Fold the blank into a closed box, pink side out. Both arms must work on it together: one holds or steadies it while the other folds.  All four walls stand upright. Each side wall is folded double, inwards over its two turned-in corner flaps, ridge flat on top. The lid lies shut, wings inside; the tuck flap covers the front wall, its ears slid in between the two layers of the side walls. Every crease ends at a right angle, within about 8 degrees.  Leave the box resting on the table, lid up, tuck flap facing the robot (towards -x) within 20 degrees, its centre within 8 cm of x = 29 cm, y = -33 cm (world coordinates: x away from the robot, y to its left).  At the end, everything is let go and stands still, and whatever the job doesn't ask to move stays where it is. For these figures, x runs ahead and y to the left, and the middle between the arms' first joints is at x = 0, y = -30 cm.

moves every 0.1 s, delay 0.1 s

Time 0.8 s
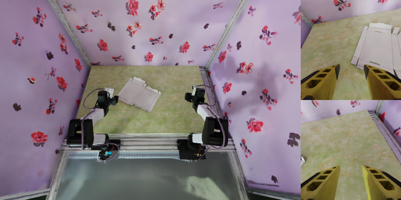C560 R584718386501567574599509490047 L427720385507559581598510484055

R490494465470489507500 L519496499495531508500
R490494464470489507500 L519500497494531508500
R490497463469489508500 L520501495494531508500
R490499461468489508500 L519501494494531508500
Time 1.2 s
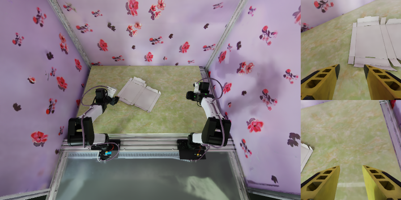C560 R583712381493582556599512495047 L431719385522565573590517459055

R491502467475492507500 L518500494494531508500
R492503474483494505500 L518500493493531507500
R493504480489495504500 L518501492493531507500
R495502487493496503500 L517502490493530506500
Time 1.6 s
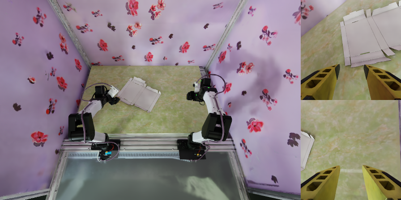C560 R582712375486591538599516497047 L435720385533571562573521436055

R496500492496497503500 L517503488492530506500
R497498495497498502500 L517503488492530506500
R498498497498498502500 L517502487492530506500
R498499498 L518502486491530506500
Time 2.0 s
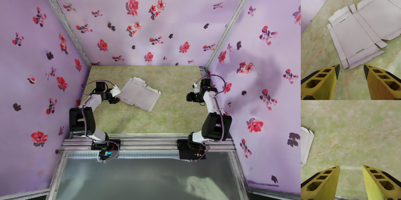C560 R581712373484593534598517499047 L438721385540578548552523418055

L518502484491530505500
L519503483490531505500
L519503481490530505500
L519502481489530505500
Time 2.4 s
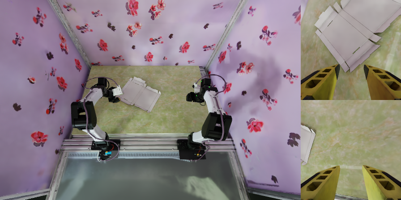C560 R581712372483593533598518500047 L441722385543584533527523406055

L518502480489530505500
L516503480488529506500
L514504478488529507500
L512505477487528508500
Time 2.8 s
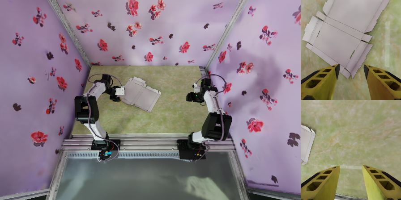C560 R581712372483593533598519500047 L446723385544588517499519402055

L510504477487527509500
L508504477487526509500
L505503477488520507500
L504502476487520507500
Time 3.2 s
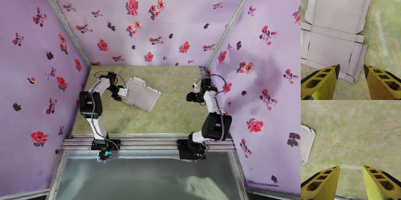C560 R581712372483593533598519500047 L450724384538592502474513404055

L504502476487520507500
L504501479488518506500
L502501478489513504500
L499499478489507503500
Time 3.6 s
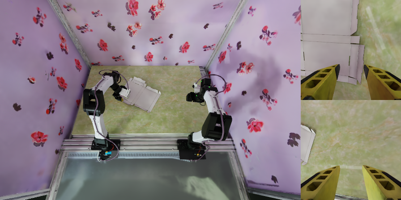C560 R581712372483593533598519500047 L452725383532594493457508410055

L498498481490504502500
L499498483491503501500
L500499484491503501500
L500499484492502501500
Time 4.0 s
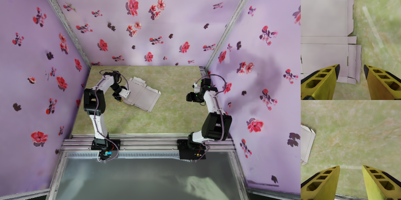C560 R581712372483593533598519500047 L452725382531595490454505411055

L500499486493501501500
L500498489495500501500
L499499493497500500500
L499499497
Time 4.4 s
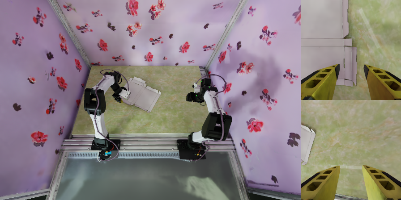C560 R581712372483593533598519500047 L452725378530594484453500412055

hold
hold
hold
hold
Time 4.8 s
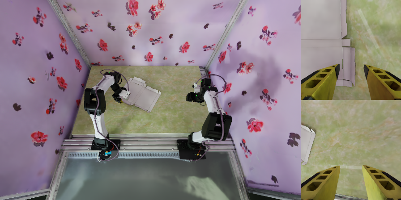C560 R581712372483593533598519500047 L452725378529594483452499412055

L501510500
L502517499
L502523498
L502521500
L503520503
L503518505
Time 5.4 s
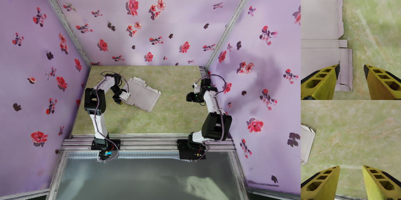C560 R581712372483593533598519500047 L451729376529594481452497412055

L504519503
L504518503
L504518503
L504517503502499500500
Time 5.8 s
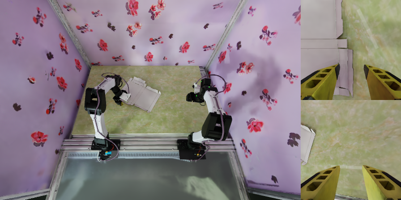C560 R581712372483593533598519500047 L451732375529594481452498412055

L503517502
L503515502
L503512503
L502510503
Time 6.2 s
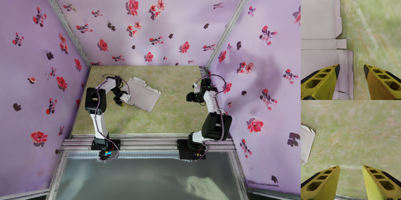C560 R581712372483593533598519500047 L452735375529594482452498412055

L502509502502498500460
L502508502501498500460
L502508502501498500465
L502505503501498500484
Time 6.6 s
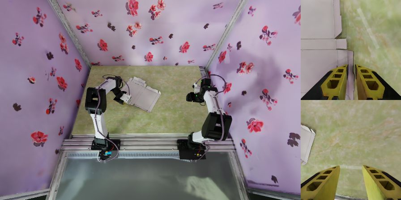C560 R581712372483593533598519500047 L452736376529594482452498412009

L501504501
L501503501
hold
hold
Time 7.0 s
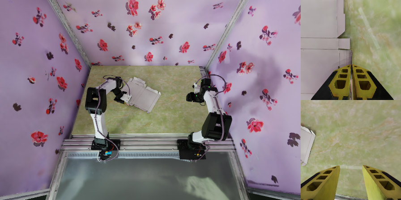C560 R581712372483593533598519500047 L452737376529594483453499412001

hold
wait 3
L505496499500497500499
L510493499500493500499
L519492499500487499499
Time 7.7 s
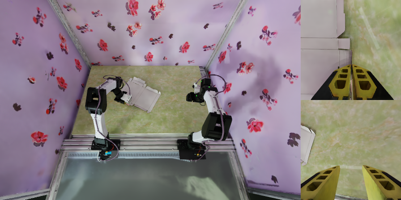C560 R581712372483593533598519500047 L453737376529594483455498411001

L526490499501482499499
L532489500503477499499
L536486502504474498499
L537486505505472497499
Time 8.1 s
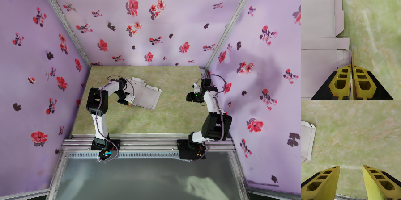C560 R581712372483593533598519500047 L460738373529595485469494405001

L536486508505471497499
L535486509505471497499
L535486510506471497499
L535487510506470498499
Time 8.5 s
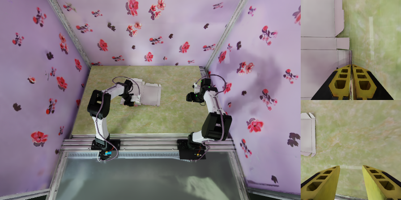C560 R581712372483593533598519500047 L470738372531595492493494400001

L534487510506470498499
L533487511506470499499
L532487512506469499499
L531487512507469499499
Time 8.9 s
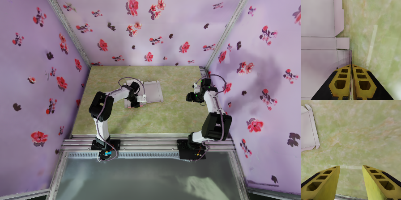C560 R581712372483593533598519500047 L481738371531595499518494402001

L531487512507469499499
L530487513507469499499
L531488513507469498499
L532488515507469498499
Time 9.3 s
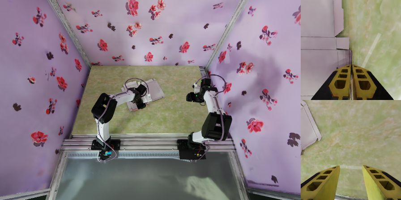C560 R581712372483593533598519500047 L491738369527596508543495410001

L534488517507469498499
L536489519507469498499
L537489519507468498499
L536490517507468498499
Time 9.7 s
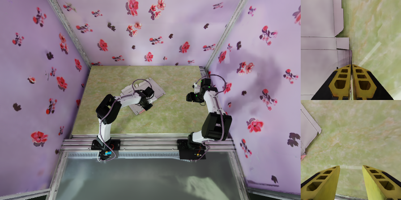C560 R581712372483593533598519500047 L501738368523596515565497424001

L534490515507468499499
L531490512506467499499
L530492511505467500499
L528492510504467501499
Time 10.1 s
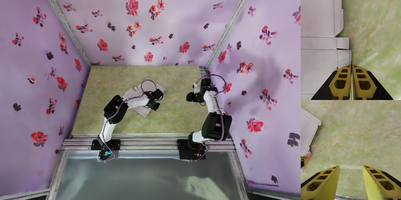C560 R581712372483593533598519500047 L513738369518596523583498444001

L527492509504468501499
L515492508504476501499
L510494506503477502499
L508493507503478503499
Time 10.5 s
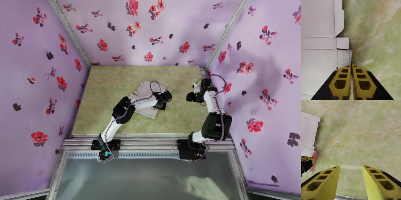C560 R581712372483593533598519500047 L524738369512595527594498466001

L513493508504479502499
L507493506504485502499
L503493504504487503499
L502493505504488503499
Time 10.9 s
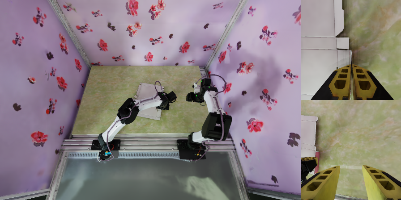C560 R581712372483593533598519500047 L529738369507595529598498482001

L504494507504489503499
L504494505504490503499
L503494505504491503499
L503494505504491503499
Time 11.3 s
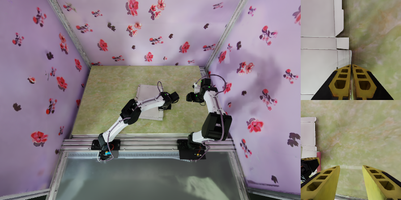C560 R581712372483593533598519500047 L531738369504595529600499491001

L502494505503491503499
L499494505503493503499
L496494505503496503499
L494494504504498503540
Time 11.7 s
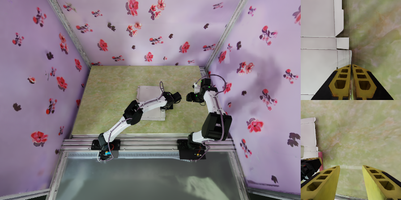C560 R581712372483593533598518500047 L534738369502596530600498498001

L494494505504498503540
L494494505504499503540
L494494505504499503535
L496495505503499502527
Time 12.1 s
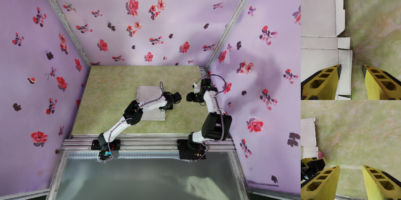C560 R581712372483593533598518500047 L533738369501595530600500499055

L497495504503499501510
L499495503
L501496502
L502496501
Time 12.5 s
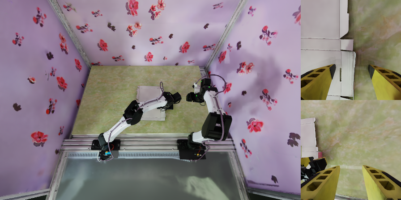C560 R581712372483593533598518500047 L532738370498595532600502500074

L502496501
L502496501
L502497501
L502497500
L502497500
L502497500
L502497500
L502497500
L502497501
L502497500
L502497500
L502497500
L501497501
L501498501
L501498501
L501498501
L501498501
L501498501
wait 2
L501488500498501496500
L501477500497501492500
L502466499495501488500
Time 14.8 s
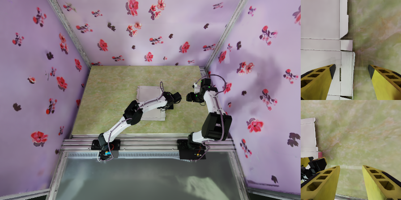C560 R581712372483593533598518500047 L532737370499595532600501500074

L501461498494501486500
L483473499496501489500
L467488499498501492500
L462499498500501494500
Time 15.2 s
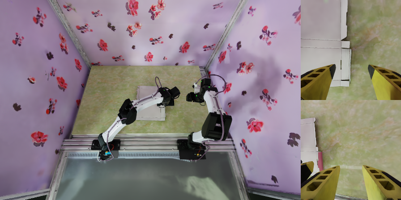C560 R581712372483593533598518500047 L530724369511595530599488501074

R486502495500500502500 L469501501502502492460
R472504490499500504500 L475502502504503489460
R463505486499500506500 L477506500504504490460
R458501486500501507500 L476506499504504490465
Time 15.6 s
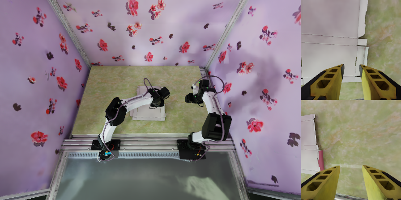C560 R577715370481593531598520500047 L516723367514594531599484503030

R458500488501503507500 L477505500504503489475
R458500489501503508500 L476505499504503489500
R457500489500503508500 L475505500504503490500
R458501489500504509500 L475505499505504490500
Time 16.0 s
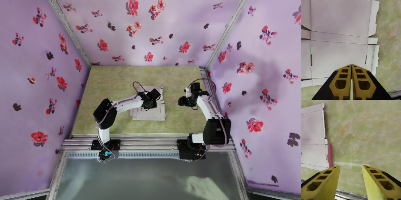C560 R563717364476593528597525501047 L505724365520592533597478503000

R458500489500504509500 L476506499505504490500
R457501488500504509500 L474506498505504490500
R456500489500504510500 L475506498505505490500
R457500490500504509500 L475506497504505491500
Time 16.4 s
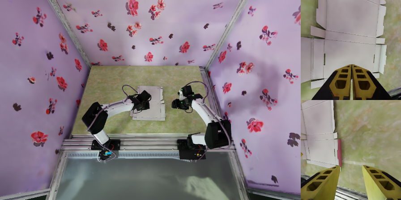C560 R550719359470592526595531501047 L493726363526589537596471503000

R459500491500505509500 L487511499503505493500
R462499492501505509500 L499516501503505494500
R467498494501505508500 L506520502502505496500
R473497497502505507500 L506521501501505497500
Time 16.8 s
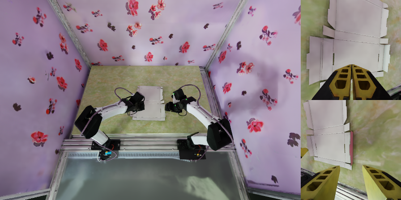C560 R537721354464590523593537500047 L487727362530587539594466502000

R479495500502504506500 L505520501501504498500
R487496502502504504500 L503524500500504499500
R493495503502503503500 L502527499499503500500
R496496503502502502500 L501528499498503500500
